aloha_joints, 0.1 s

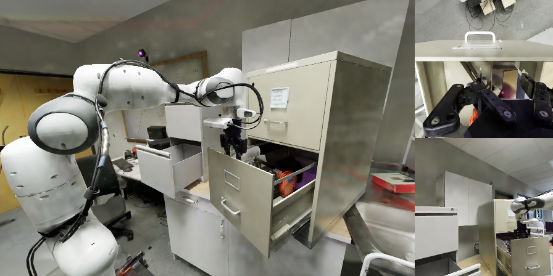R joints 0 -6 -26 -97 -5 92 1, 461 -253 400, -2 -2 -100, 44 90 -2, 65. Camera -86 -492 638, 81 53 -24, 54 -84 -5
[-0.008, -0.108, -0.447, -1.701, -0.080, 1.600, 0.012, 0.74]

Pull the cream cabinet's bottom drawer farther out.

[-0.017, -0.116, -0.451, -1.703, -0.058, 1.601, -0.028, 0.74]
